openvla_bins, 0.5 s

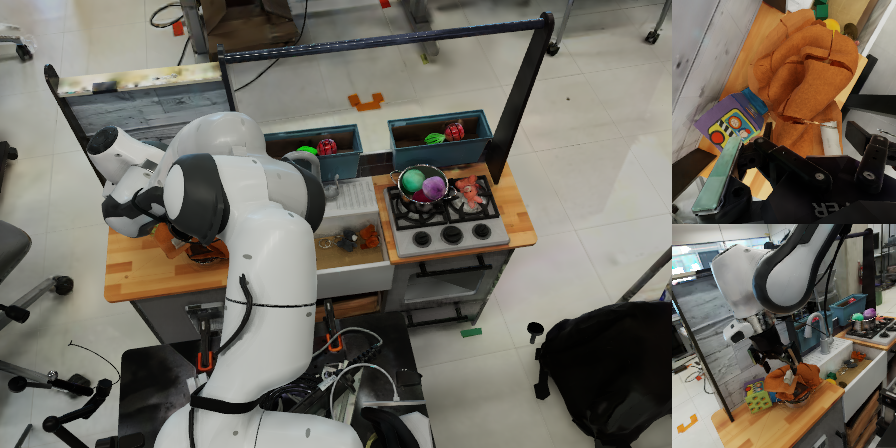R -367 5 1335, 19 47 86, 59 65 -48, 88. Camera 1271, 0 -54 -84

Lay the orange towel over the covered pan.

128 129 128 128 128 128 254
